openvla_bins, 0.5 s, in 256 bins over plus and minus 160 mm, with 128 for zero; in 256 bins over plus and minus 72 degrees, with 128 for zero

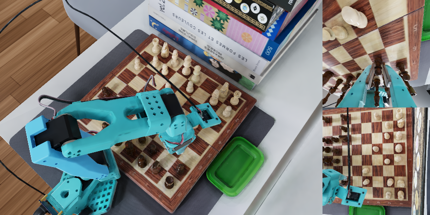R 29 73 519, 7 41 91, 49 78 -39, 11. Camera 548, -1 -45 -89

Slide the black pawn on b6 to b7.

111 145 120 129 133 137 10
